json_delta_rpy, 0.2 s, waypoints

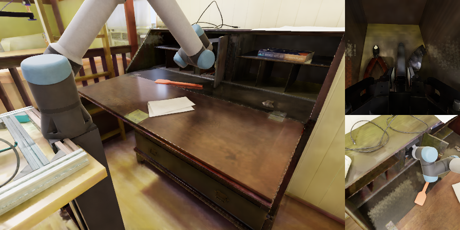R 802 -98 36, 70 -12 -70, -7 -99 11, 25. Camera -102 -600 272, 63 61 -48, 69 -72 -1

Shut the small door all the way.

{"arm": {"position": {"x": -6.2, "y": -1.2, "z": 5.9}, "rotation": {"roll": 0.1, "pitch": 0.2, "yaw": -0.2}}}
